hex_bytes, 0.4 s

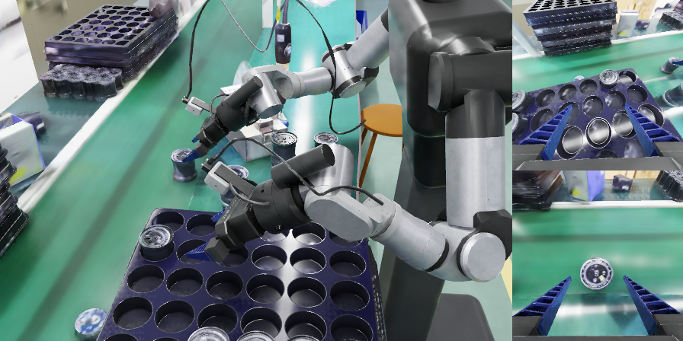R -191 749 1178, -76 64 12, 16 0 99, 103. L -100 618 678, -78 56 28, 35 3 94, 103. Camera 838, 0 57 82, 100 0 0

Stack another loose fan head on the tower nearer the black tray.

7D17F0860800800800000800800800800800800000
